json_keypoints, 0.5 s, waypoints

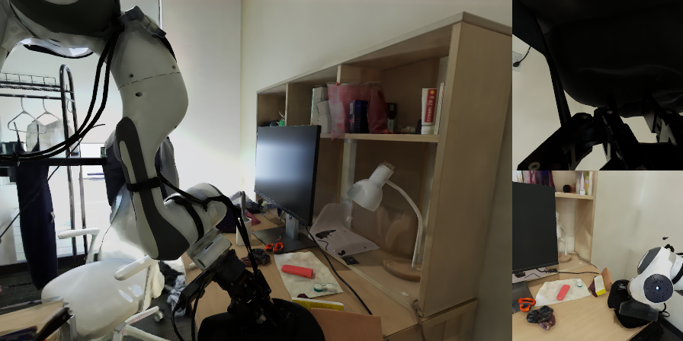R 524 -110 90, 44 -62 -65, 82 57 1, 31. Camera 225 -489 483, 55 82 -15, 83 -55 2
{"arm": {"points": [471.8, -35.4, 167.6, 503.6, -124.3, 89.3, 545.1, -95.5, 89.9]}}

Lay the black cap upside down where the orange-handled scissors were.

{"arm": {"points": [463.7, -24.3, 268.2, 510.0, -108.5, 195.6, 525.6, -95.6, 193.4]}}
